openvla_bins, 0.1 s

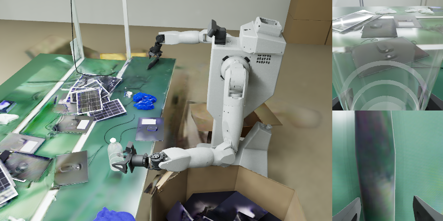R -113 -445 2527, -33 73 60, -87 -48 10, 55. L -242 242 1427, -97 2 25, 20 -55 81, 68. Camera 1114, 0 -83 -56

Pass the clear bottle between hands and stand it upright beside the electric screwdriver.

129 125 120 123 126 128 159 129 115 145 129 136 134 79
